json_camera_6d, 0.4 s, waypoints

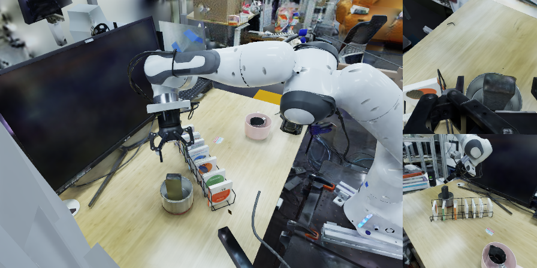R -86 86 840, 16 97 -18, -99 15 -7, 78. Camera 798, 0 -78 -63
{"arm": {"position": [-0.086, 0.086, 0.840], "rotation": [0.041, -0.187, -0.981, -0.986, 0.150, -0.070], "gripper": 0.078}}

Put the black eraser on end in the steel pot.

{"arm": {"position": [-0.090, 0.088, 0.841], "rotation": [0.041, -0.184, -0.982, -0.986, 0.151, -0.070], "gripper": 0.078}}
